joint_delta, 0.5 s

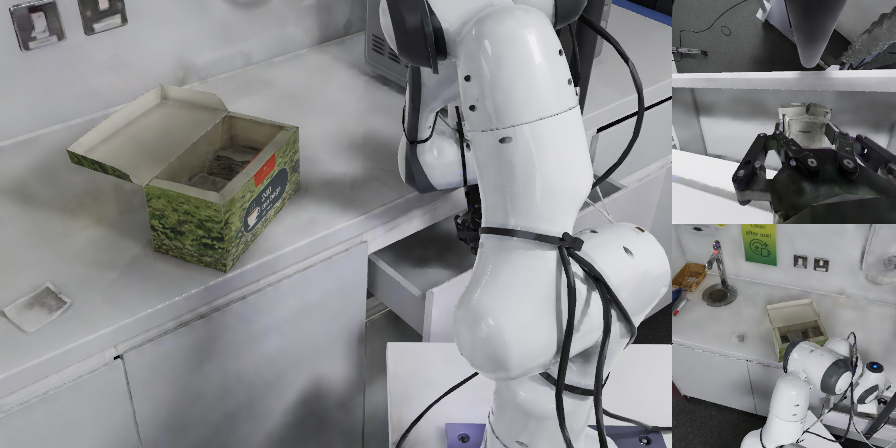R joints -56 29 -31 -135 6 162 -38, 525 -32 -112, 7 -22 -97, -61 77 -21, 69. Camera -651 217 784, 81 2 -59, 3 -100 0

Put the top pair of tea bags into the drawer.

R370551633517562613432462
